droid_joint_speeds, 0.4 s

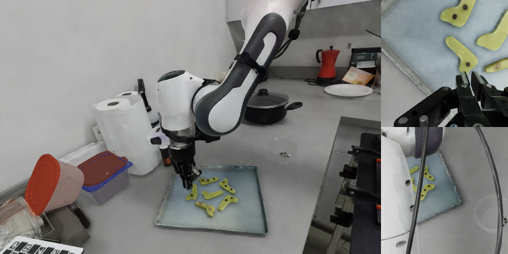R joints -1 47 27 -102 -33 143 -32, 587 281 58, 2 1 -100, -98 20 -2, 12. Camera 251 594 488, 60 -66 -45, -77 -62 -13

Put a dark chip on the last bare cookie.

[-0.27, -0.30, 0.03, -0.47, 0.04, 0.19, 0.01, 0.87]
